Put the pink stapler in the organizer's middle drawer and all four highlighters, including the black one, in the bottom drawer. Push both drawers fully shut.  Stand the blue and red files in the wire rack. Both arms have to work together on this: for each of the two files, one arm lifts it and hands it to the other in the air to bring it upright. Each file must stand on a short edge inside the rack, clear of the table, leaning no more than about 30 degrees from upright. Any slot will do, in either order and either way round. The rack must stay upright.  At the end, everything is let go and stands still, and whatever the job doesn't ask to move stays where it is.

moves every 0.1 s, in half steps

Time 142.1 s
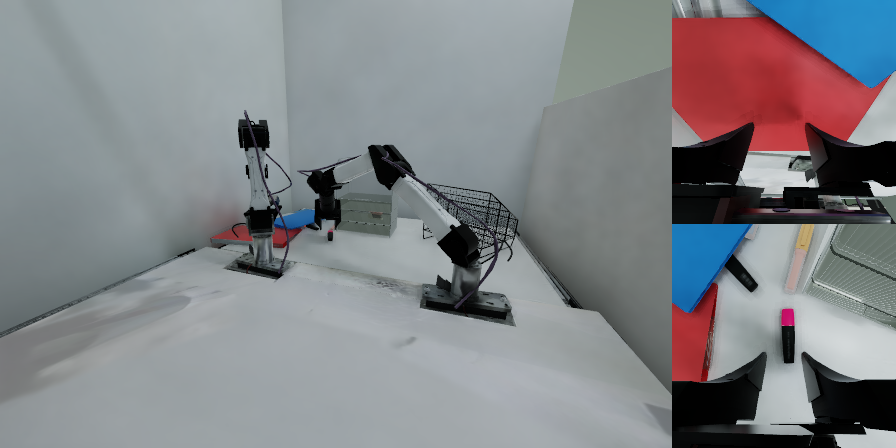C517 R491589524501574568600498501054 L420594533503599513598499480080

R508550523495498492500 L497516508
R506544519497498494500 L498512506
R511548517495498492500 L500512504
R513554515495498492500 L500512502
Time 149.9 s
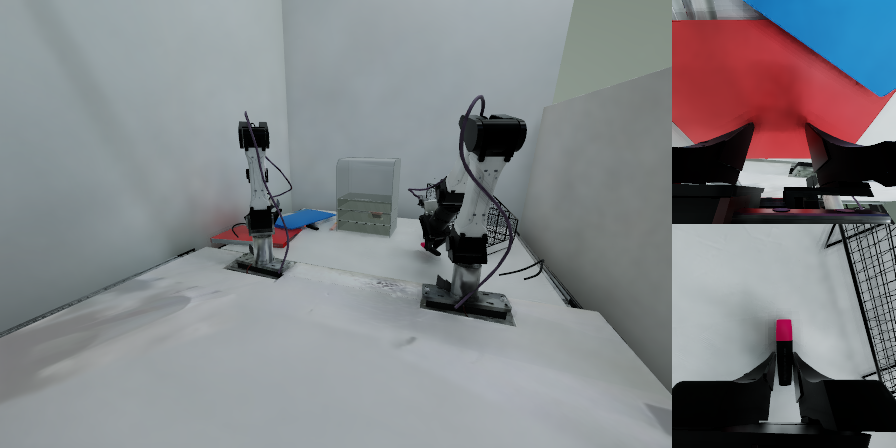C517 R584594478490576564598495522024 L420597533503599514598500480080

R490524499502494504490 L500504504
R492522499502494504490 L500504504
R492522499504496504490 L500506504
R492520499502496504490 L498506504
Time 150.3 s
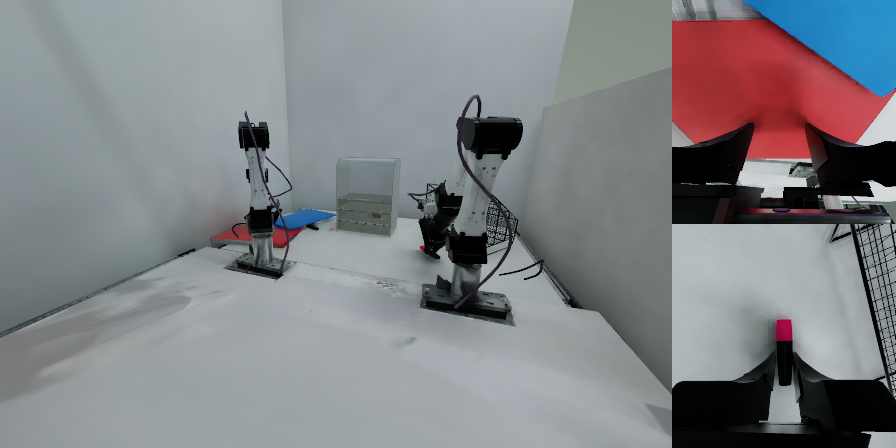C517 R583597478489576564597495522024 L420597533503599514598500480080

R492514497502496504490 L500506502
R492506501504496504490 L500504502
R492504499504496504490
R492504497502496504490
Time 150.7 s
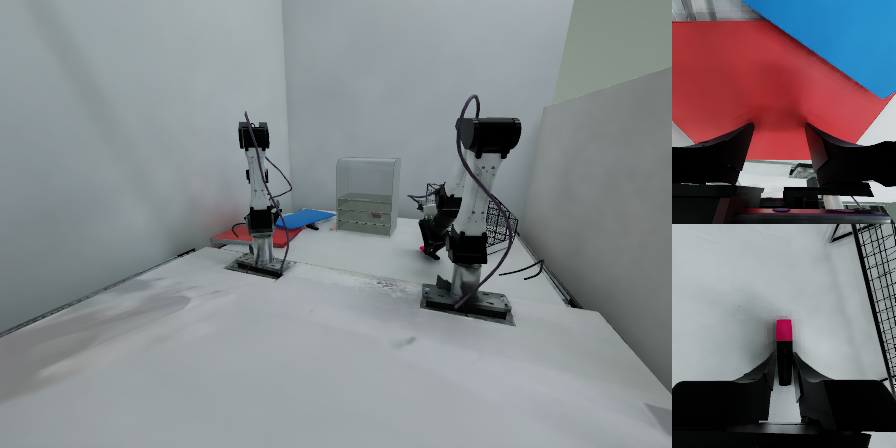C517 R583597479489575565597495522024 L420598533503599515598500480080

R491506493
R493506493
R494504496
hold
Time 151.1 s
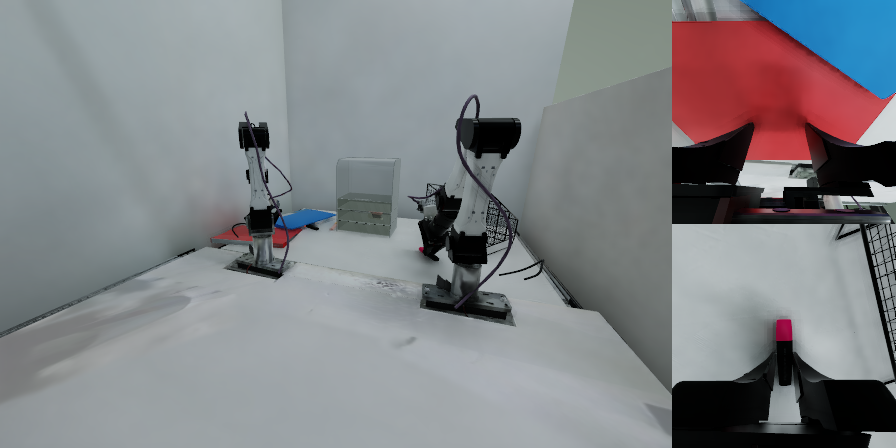C517 R582598478487575565597497523024 L420598533503599515598500480080

hold
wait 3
L500502500
L500504500
L500508500
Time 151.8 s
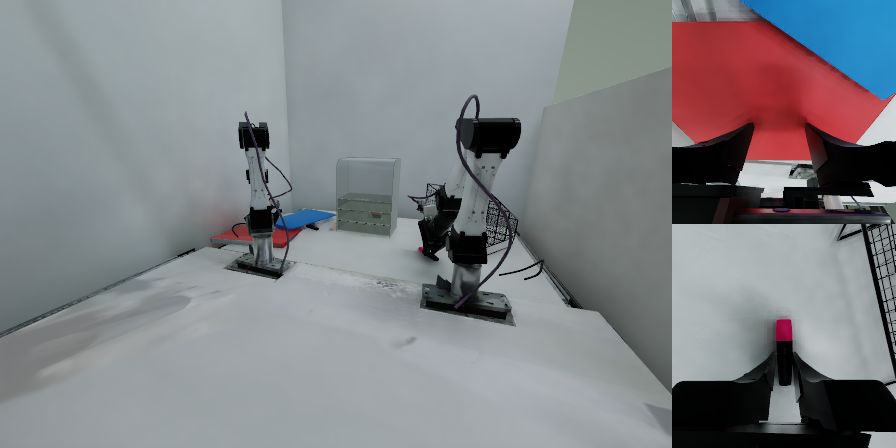C517 R582598478486575565597497524024 L420598534503599515598500480080

L500510500
L506510497
L513510491
L526510480500504500500
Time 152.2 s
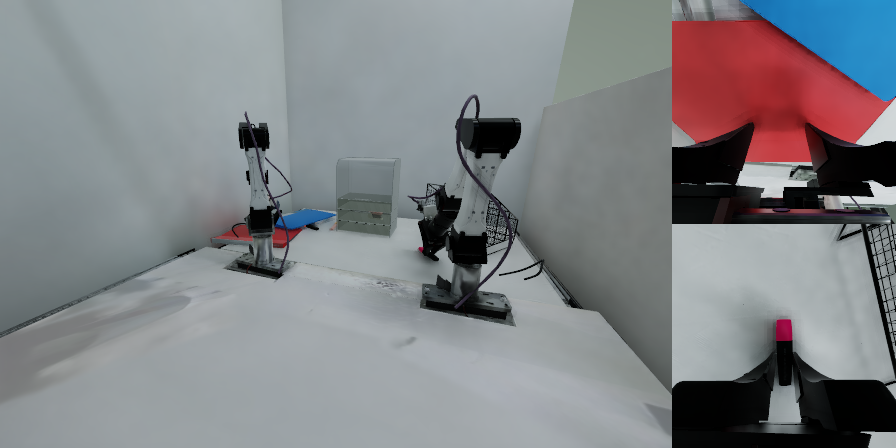C517 R582598478486575565597497524024 L420599534503599515598500480080

L537508469
L549506460498506500500
L558506449494508498500
L563508441490506497500
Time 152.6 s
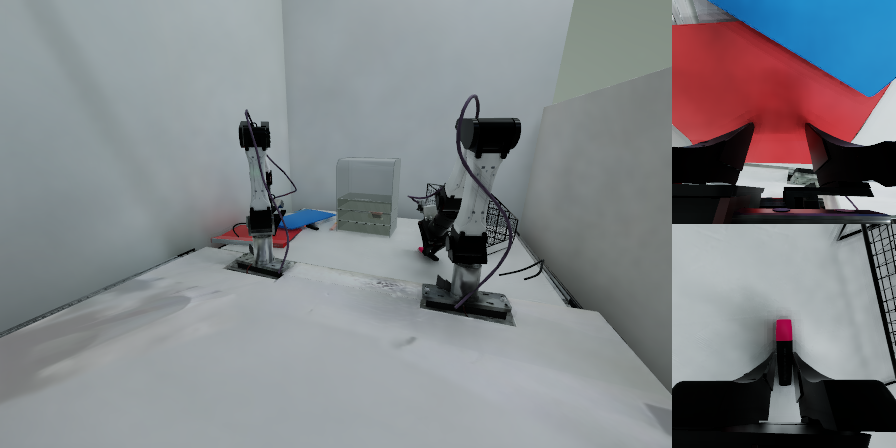C517 R582598478486575565597497524024 L425598532502598520597503476080

L563508437488504497500
L574506434486502497500
L580506432486502499500
L588504431488500499500
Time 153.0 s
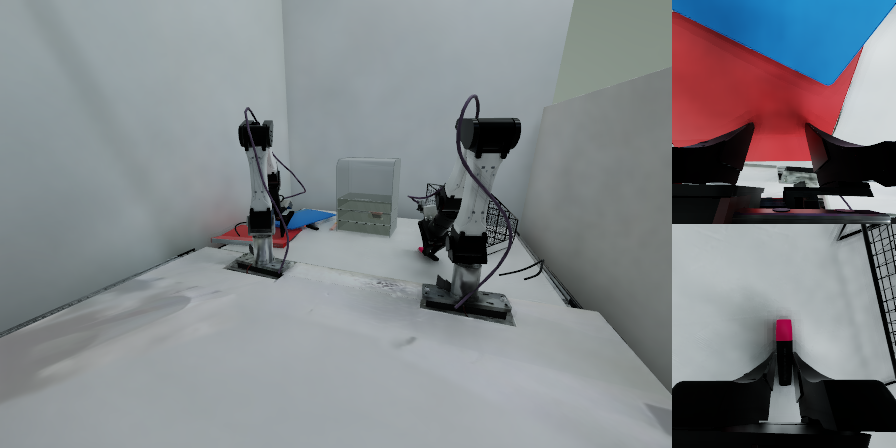C517 R582598478486575565597497524024 L435599527504598519596502472080

L590502431488496499500
L561500445490494499500
L558500451490490501500
L560500451492490501500
